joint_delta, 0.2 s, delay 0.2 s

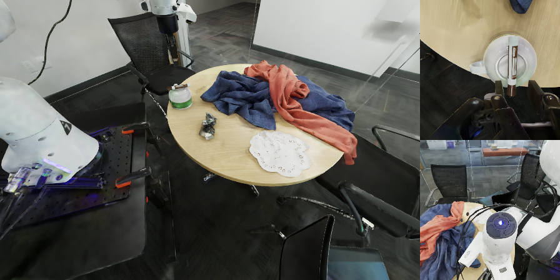R joints -30 28 69 -135 -42 140 -110, 383 333 215, 2 3 -100, -3 -100 -3, 34. Camera 343 -359 507, 17 60 -78, 96 -28 -1

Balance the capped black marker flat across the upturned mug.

R476486524490527480470499
